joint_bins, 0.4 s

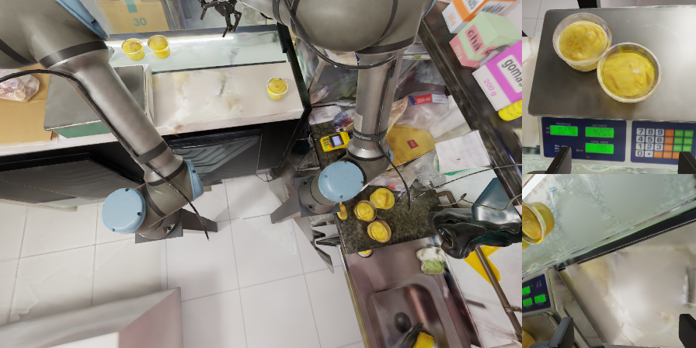R joints -65 -124 -73 -65 125 50, 666 25 201, -12 55 -83, -42 -79 -46, 87. L joints -65 -131 -40 -121 97 199, 641 495 266, -40 -3 -91, -6 100 0, 87. Camera -113 -3 746, 29 -12 -95, -15 -99 7

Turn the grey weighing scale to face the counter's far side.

128 128 128 128 128 128 255 128 129 128 128 128 128 255
